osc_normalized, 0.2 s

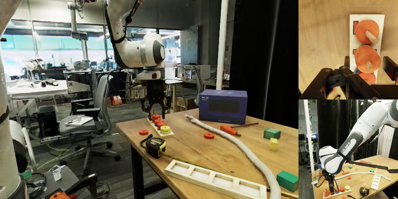R 555 240 35, -2 -4 -100, 89 -45 1, 53. Camera 53 -316 276, 63 75 -21, 76 -65 -3

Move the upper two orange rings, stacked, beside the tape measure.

[0.007, 0.002, 0.002, 0.006, 0.000, 0.002, -0.30]
